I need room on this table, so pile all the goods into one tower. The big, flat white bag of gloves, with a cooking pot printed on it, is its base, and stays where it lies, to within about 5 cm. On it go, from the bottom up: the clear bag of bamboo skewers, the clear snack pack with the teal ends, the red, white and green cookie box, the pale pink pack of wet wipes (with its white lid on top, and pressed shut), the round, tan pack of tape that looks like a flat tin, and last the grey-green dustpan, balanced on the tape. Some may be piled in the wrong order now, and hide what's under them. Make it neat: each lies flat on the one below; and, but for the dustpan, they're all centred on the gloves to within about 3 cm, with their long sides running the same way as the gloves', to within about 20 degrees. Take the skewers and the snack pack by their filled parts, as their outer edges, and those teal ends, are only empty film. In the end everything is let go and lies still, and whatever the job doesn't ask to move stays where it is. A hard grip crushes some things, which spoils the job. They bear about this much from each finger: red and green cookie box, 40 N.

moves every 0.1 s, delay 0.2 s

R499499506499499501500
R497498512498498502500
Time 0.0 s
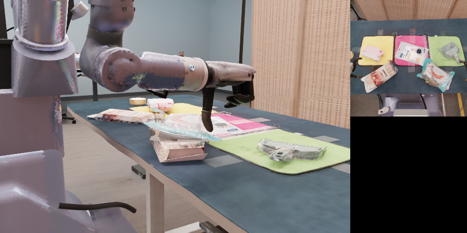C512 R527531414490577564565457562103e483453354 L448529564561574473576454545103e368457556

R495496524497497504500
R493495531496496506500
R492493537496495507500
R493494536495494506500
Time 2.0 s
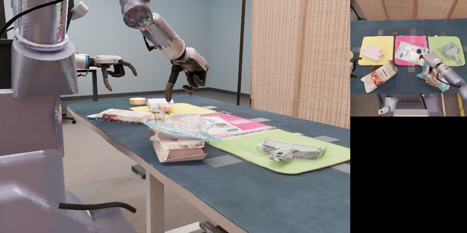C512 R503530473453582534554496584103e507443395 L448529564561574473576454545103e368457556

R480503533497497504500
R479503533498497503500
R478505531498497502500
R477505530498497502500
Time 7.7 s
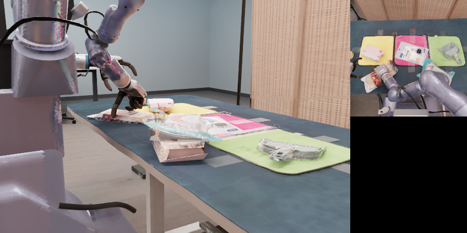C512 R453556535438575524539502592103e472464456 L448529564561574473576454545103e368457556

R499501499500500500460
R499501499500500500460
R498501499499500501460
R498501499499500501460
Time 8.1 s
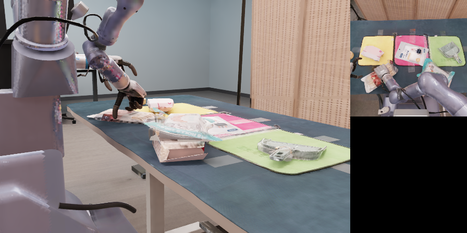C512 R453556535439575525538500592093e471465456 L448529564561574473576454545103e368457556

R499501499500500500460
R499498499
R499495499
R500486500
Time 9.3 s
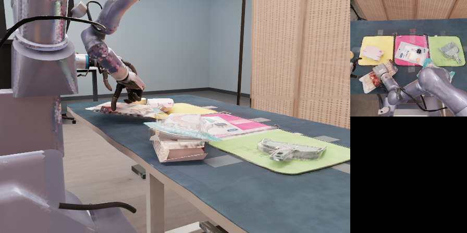C512 R452549534439575525538501592093e473458458 L448529564561574473576454545103e368457556

R502498502
R502498502
R501498501
R501499501
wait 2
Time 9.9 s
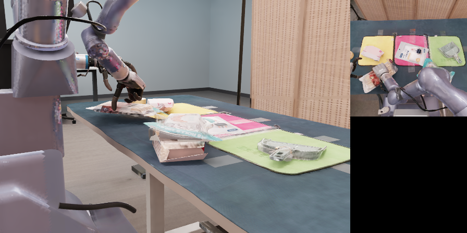C512 R452549535439576525538500592093e473457458 L448529564561574473576454545103e368457556

hold
R505498498500502501490
R510496496500504501490
R522491492500508500490
R529488489500511500490
R533486488500512500490
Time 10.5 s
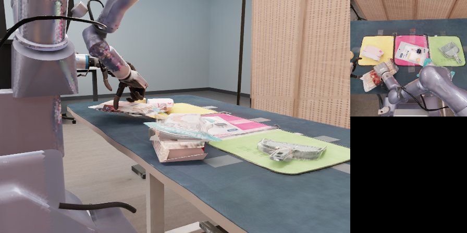C512 R455547534440575527542500591093e475456458 L448529564561574473576454545103e368457556

R533487488500512500490
R533490488500513500490
R533492487500513500490
R533496487500513501490
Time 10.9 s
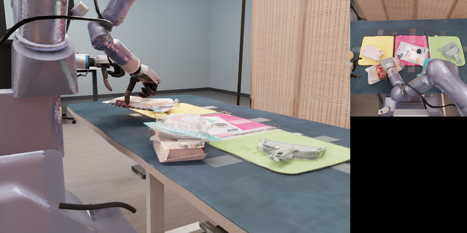C512 R468543529446575537556500583093e480453456 L448529564561574473576454545103e368457556

R534498487500513501490
R535499486500513500490
R535499487500513500490
R535500487500513500490
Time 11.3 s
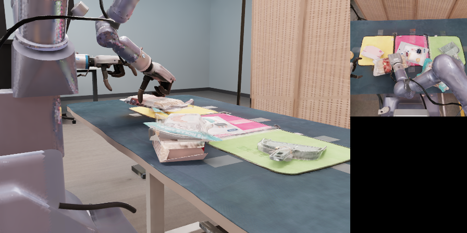C512 R482541524453575546570500571093e484452453 L448529564561574473576454545103e368457556

R536500487500514500490
R536500487500514500490
R535501487500514500490
R535502487500513500490
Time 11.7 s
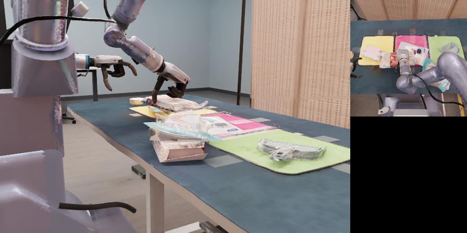C512 R494541520461575553580500559093e486452451 L448529564561574473576454545103e368457556

R535504487500513500490
R536506487500513500490
R534508487500513500490
R529510488500512501490
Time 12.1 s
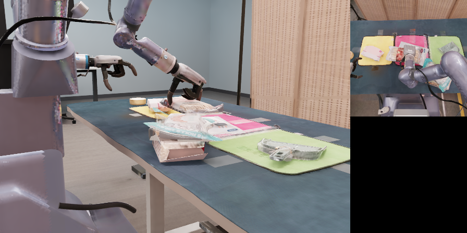C512 R510542514473575560591500542093e488453448 L448529564561574473576454545103e368457556

R524509490500510501490
R518507492500508501490
R514508494500506500490
R510509496500504500490
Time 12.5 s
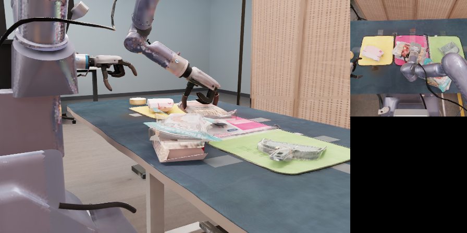C512 R521545510482575563596500527093e489456447 L448529564561574473576454545103e368457556

R508510496499503501490
R506507496499503501490
R503507498
R500508499
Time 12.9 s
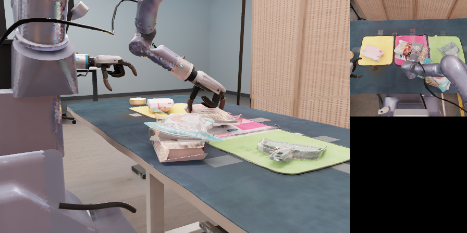C512 R526548508486575564598500521093e488459447 L448529564561574473576454545103e368457556

R499509499
R501508499
R501508499
R501505499
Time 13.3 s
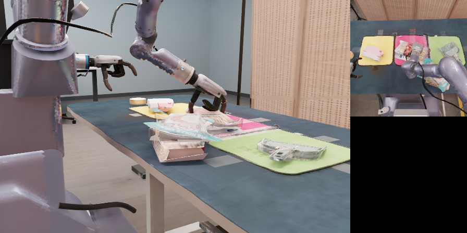C512 R526550508486575564598501520093e487461447 L448529564561574473576454545103e368457556

R500502499
R500501499500500500516
R500501499500500500516
R500501499500500500515
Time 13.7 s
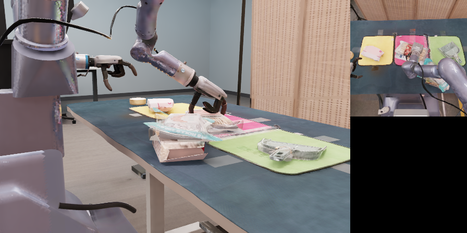C512 R526552508486575564598501520093e486462447 L448529564561574473576454545103e368457556

R499501499500500500505
hold
hold
hold
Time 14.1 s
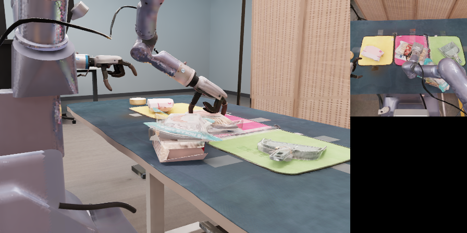C512 R527552508486575565598501520097e486462447 L448529564561574473576454545103e368457556

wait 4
R500500500499500502500 L503500495500501500500
R500498500499500504500 L507499490500502501500
R501495501499500508500 L514499480500505501500
R502493501498500511500 L518498474500507501500
R505490503499501511500 L520498470499507501500
R507487504500501510500 L520499468499507502500
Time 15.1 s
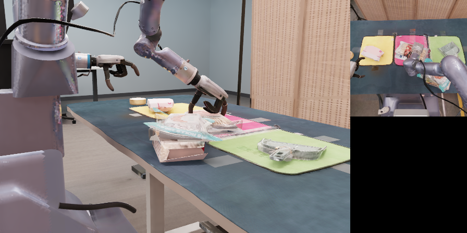C512 R526552507482576563598506521097e488460446 L451529560560575471578454543103e370456556

R507481504502501501500 L520499469499507502500
R506477503503501492500 L520498469499507502500
R503479495501498489500 L521498470500507501500
R504481488501498489500 L521498470500508501500
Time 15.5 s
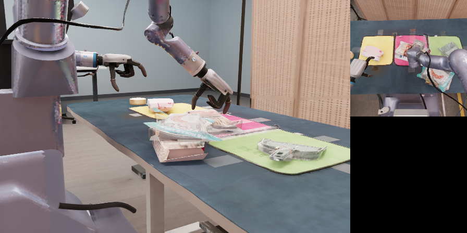C512 R528546508476574563597515519097e492454444 L459528546554576465584457534103e375456558

R509485476500499493500 L521498469499508501500
R510490469499499497500 L520498469499507502500
R513490465 L519498468499507502500
R512491466499499499500 L519498468499507501500
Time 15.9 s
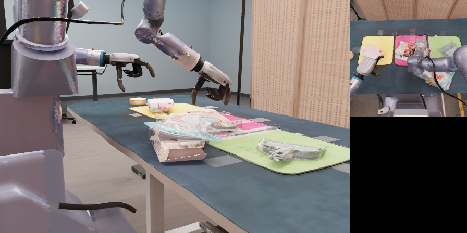C512 R529540502483575564598504521097e495450441 L468527534548577459587458525103e381457559

R512491466500498499500 L518499468500507501500
R512491466 L517500467500507502500
R512491465499499499500 L516500466499507502500
R511491466 L516500466499507501500
